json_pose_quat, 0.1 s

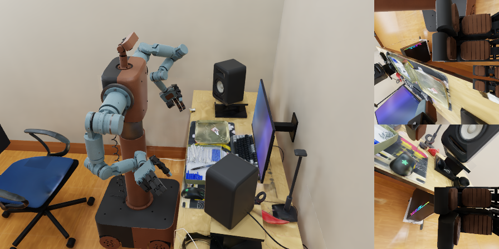R 270 -425 140, 76 1 -65, 0 100 0, 145, tips -79 -43 124, -126 -204 92, -101 -217 86, -14 -82 62, 5 -92 53. L 241 409 86, 52 -83 -20, 7 28 -96, 85, tips -76 65 114, -93 162 114, -68 173 112, -12 82 60, 8 92 54. Camera 495 -1561 1272, -9 82 -56, 99 10 0
{"right": {"position": [0.270, -0.425, 0.140], "rotation": [0.419, 0.000, 0.908, 0.003], "gripper": 0.145, "thumb": [-0.079, -0.043, 0.124], "index": [-0.126, -0.204, 0.092], "middle": [-0.101, -0.217, 0.086], "ring": [-0.014, -0.082, 0.062], "little": [0.005, -0.092, 0.053]}, "left": {"position": [0.241, 0.409, 0.086], "rotation": [0.236, -0.135, 0.764, -0.585], "gripper": 0.085, "thumb": [-0.076, 0.065, 0.114], "index": [-0.093, 0.162, 0.114], "middle": [-0.068, 0.173, 0.112], "ring": [-0.012, 0.082, 0.060], "little": [0.008, 0.092, 0.054]}}

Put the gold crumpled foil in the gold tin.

{"left": {"position": [0.252, 0.438, 0.043], "rotation": [0.161, -0.214, 0.767, -0.583], "gripper": 0.063, "thumb": [-0.075, 0.072, 0.110], "index": [-0.084, 0.142, 0.115], "middle": [-0.060, 0.153, 0.113], "ring": [-0.012, 0.082, 0.059]}}
